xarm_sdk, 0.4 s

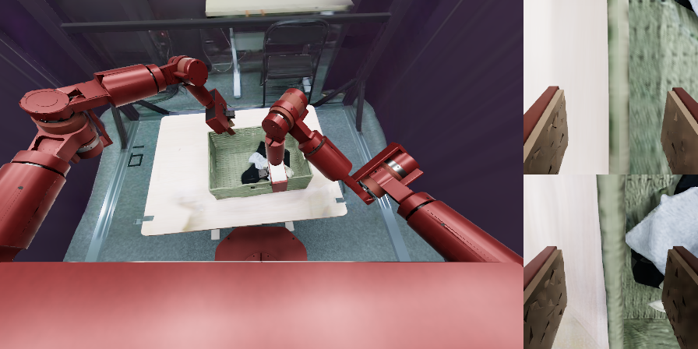R 338 -53 125, 1 -8 -100, 99 13 0, 35. L 571 122 123, 5 -37 -93, -99 -12 0, 34. Base. Head 0 64. Camera 80 -2 701, 44 0 -90, 0 -100 0
right.set_servo_cartesian([338.4, -53.4, 124.8, 179.9, 4.7, 97.6])
right.set_gripper_position(403)
left.set_servo_cartesian([571.1, 122.1, 123.1, -179.7, -21.7, -83.0])
left.set_gripper_position(394)
base.move(0.0, 0.0, 0.0)
head.move(0.0, 64.1)

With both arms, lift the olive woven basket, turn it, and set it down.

right.set_servo_cartesian([338.4, -53.3, 107.4, 179.9, 4.7, 97.6])
right.set_gripper_position(331)
left.set_servo_cartesian([570.5, 121.8, 105.9, -179.8, -21.8, -83.0])
left.set_gripper_position(366)
